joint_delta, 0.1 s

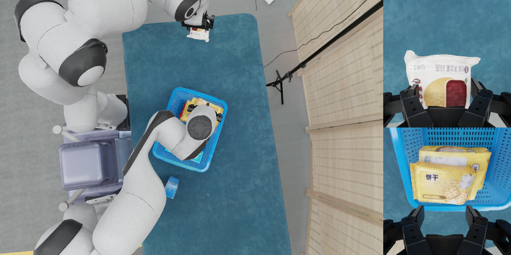R joints 2 17 42 -122 -7 152 113, 453 204 207, 13 30 -94, -93 37 -1, 60. L joints 3 8 35 -127 -12 132 103, 438 567 192, 5 -6 -100, -97 21 -6, 66. Camera 387 51 1136, 0 9 -100, 100 -5 0

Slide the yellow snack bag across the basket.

R628643411644401497580501 L518549496563470453520499
